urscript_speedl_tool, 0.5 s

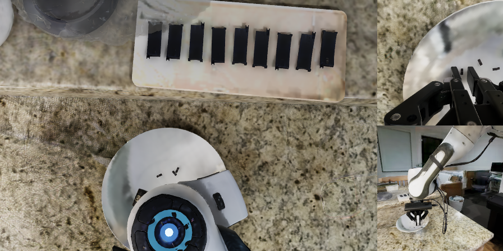R -22 779 -48, 0 100 0, -93 1 37, 17. Camera 803, -1 99 12, 100 1 0

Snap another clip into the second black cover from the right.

speedl(in_tool([-0.001, 0.003, 0.004, 0.00, 0.00, 0.00]), a=5)
rq_move(209)
